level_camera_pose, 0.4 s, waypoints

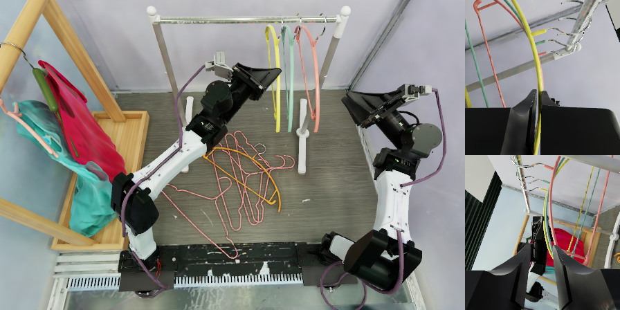R 305 510 431, -59 -22 78, 6 95 31, 31. L 116 501 511, 62 -22 76, 7 -94 -33, 6. Camera 947, 1 89 46, 100 -1 0
R576628358441478578506595531031 L529625378562478576507406467006

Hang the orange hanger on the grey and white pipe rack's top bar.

R576628358441478578506595532032 L529625378561478576507406467032
